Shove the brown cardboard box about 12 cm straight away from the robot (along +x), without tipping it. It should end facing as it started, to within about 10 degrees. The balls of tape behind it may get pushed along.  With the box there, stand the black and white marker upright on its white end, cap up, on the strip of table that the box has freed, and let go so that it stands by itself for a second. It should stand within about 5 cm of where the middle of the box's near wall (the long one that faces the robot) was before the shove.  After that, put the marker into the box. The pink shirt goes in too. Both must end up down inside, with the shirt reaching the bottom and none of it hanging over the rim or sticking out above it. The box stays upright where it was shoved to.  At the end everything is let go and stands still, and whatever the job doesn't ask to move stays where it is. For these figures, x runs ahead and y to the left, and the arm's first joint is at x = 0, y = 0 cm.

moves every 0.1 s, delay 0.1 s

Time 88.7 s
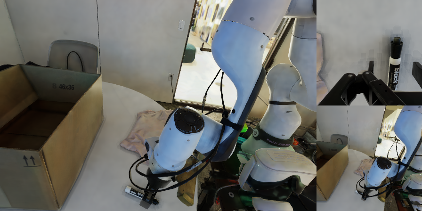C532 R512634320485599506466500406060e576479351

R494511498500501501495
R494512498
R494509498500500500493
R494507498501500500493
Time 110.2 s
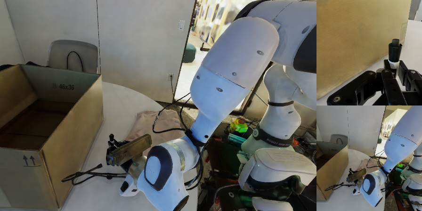C532 R471618362433518572573499569018e566500335

R500500500500500500540
R500500500500500500534
R500501500500500500525
R500501500500500500517
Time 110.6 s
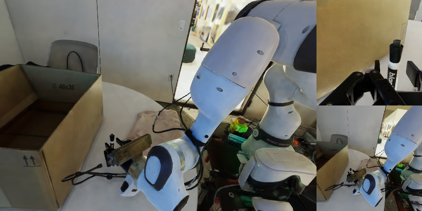C532 R471618362433518572573499569048e567500335

R500501500500500500508
hold
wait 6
R500499500494501495500
R499497500488503490500
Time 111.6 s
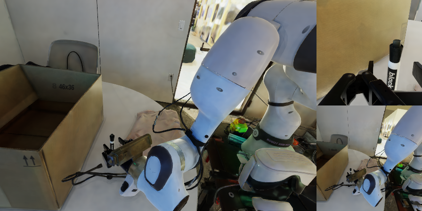C532 R471618362433518572573499569061e567499335

R499492502483505486500
R501487505480506483500
R504485505479507482500
R506486504479507481500
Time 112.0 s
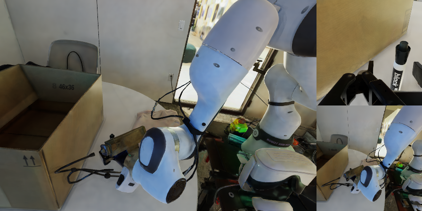C532 R469618361437538568574501567061e568493342

R508488503479507481500
R508490501480506481500
R507492500480506481500
R506493499480505481500
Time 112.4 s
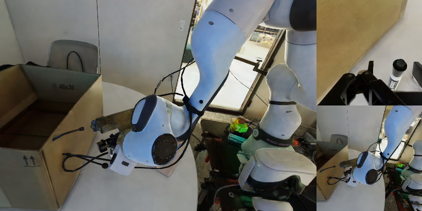C532 R469615362451562561578501562061e571484352

R505496498485504487500
R503498498491502492500
R504501497496501495500
R505504495498501496500
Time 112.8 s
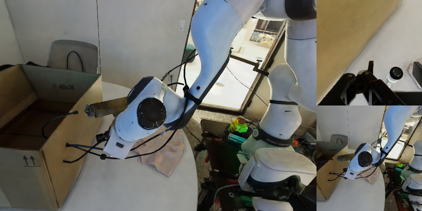C532 R470612363460575553580501560061e573481359

R505504495498501497500
R504504497498502497500
R503503499
R501502501
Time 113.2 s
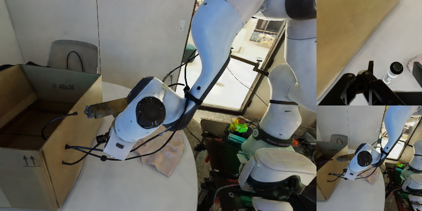C532 R471613362462577552580500560061e573481359

hold
hold
hold
hold
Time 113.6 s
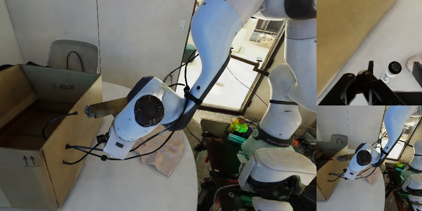C532 R471613362463577551581499559061e573481359

hold
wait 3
R499500500501500501460
R499500500501500501460
R499500500501500501460
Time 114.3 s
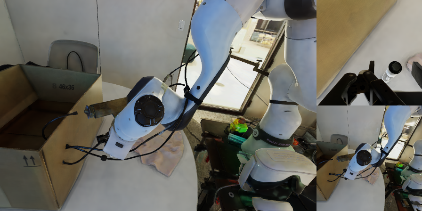C532 R471613362463577551581499559054e573481359

R499500500501500501460
R499500500501500501460
R499500500501500501468
R499500500501500501477
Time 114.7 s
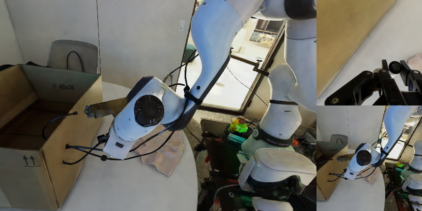C532 R471613362463577551581499559020e573481359

R499500500501500501483
R499500501501500501483
R499500501500500501483
hold
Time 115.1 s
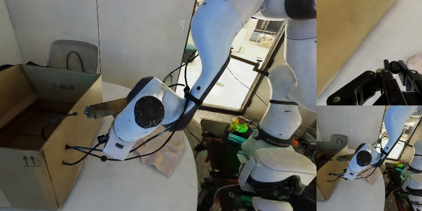C532 R471613362463577552581499559018e572481359

hold
hold
hold
R499487501500500499490
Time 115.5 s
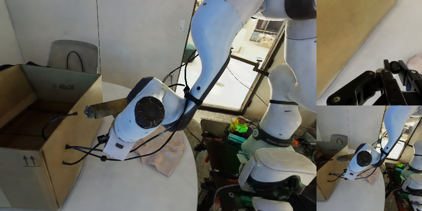C532 R471613362462577552581500559018e573481359

R499474500499499498490
R499452500498499496490
R501432500497499494490
R504419500496498493490
R506413500495497493490
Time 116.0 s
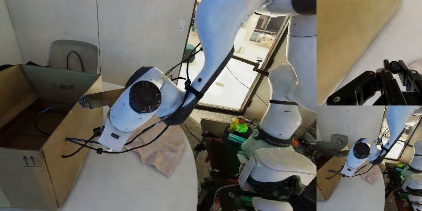C532 R468603362463578551581499559018e576477360

R510415500493496492490
R513418500491495491490
R514421499490494492490
R514422499489493493490
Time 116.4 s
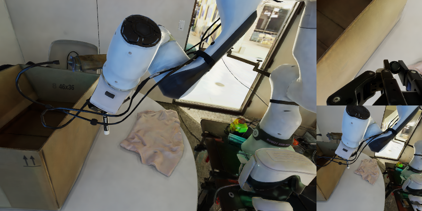C532 R466578362466583544579500561018e588468363

R511423498488491494490
R508424497487489495490
R491431497486488497490
R475439497485487499490
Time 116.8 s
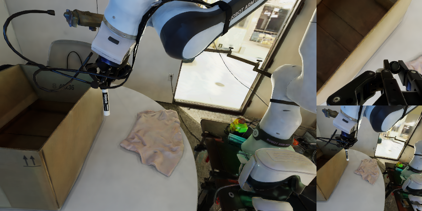C532 R466555362466589532574505567018e598462365

R463458497487488500490
R456476497490490500490
R452490495491491500490
R462499492493493499490
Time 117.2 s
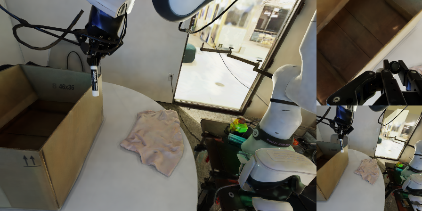C532 R456540363461590520568513572018e598462367

R460502492493493499490
R457501493493493500490
R452498494492493501490
R462497494493494501490
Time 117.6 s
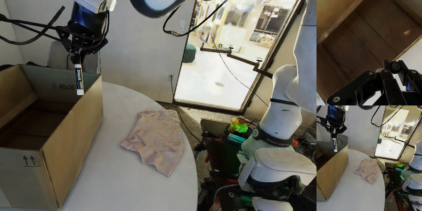C532 R445541363460590514564517575018e589467369

R460500495493494501490
R457503494493494501490
R452504494492494501490
R462504494493494500490
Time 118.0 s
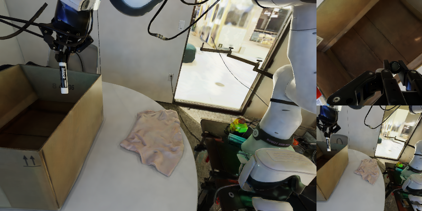C532 R434541363457590510562521576018e580473370

R463512495493494500490
R463518495493494500490
R460523494493494500490
R469517494494495500490
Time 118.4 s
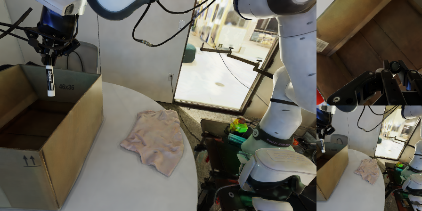C532 R423546364456590506559524577018e571482371

R474523494495496499490
R478529494495496499490
R479534493495496498490
R484526492496496499490
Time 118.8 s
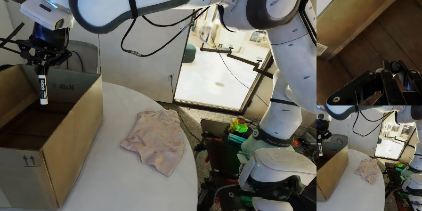C532 R417555364457590504559525577018e564491372

R485528492496496499490
R487531493497497499490
R487535494497497499490
R489526495497497499490
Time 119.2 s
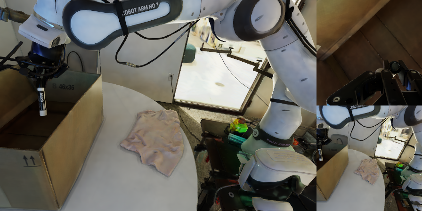C532 R414566364459591503559524577018e560499372

R488529496498497500490
R487531497498497500490
R487537497498497501490
R488527497499497501490
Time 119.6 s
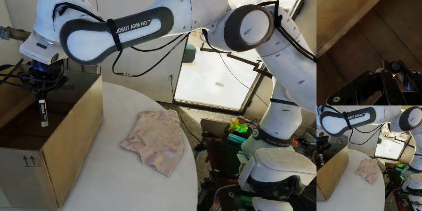C532 R412578363462592502559523577018e556506371

R488529498499497502490
R488531498499497502490
R488535498499497503490
R489539499499497503490
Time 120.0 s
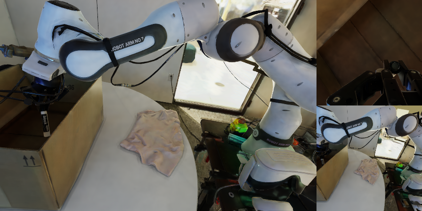C532 R411589363463593501560523577018e554513371

R490538499499498503490
R490533500499498503490
R491525500500498503490
R491513500500498503490
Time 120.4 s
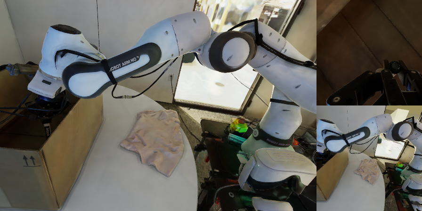C532 R411602363464593501560523577018e552520371

R491508500500498503490
R491506500500498504490
R492506500500498504490
R493507500500497503490
